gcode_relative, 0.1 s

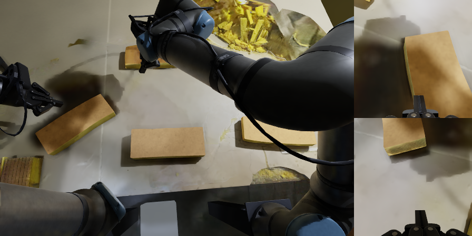R 587 98 98, -32 47 -82, 91 39 -13, 0. L 458 397 100, 12 -51 -85, -93 -37 9, 0. Camera 133 20 744, 35 -6 -93, -8 -100 3

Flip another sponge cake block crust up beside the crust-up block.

T1 G91 G1 X-13.8 Y18.3 Z2.0 A1.2 B-0.6 C1.8 S0.3
T2 G91 G1 X-24.4 Y18.1 Z2.5 A-0.4 B-1.1 C2.1 S0.0
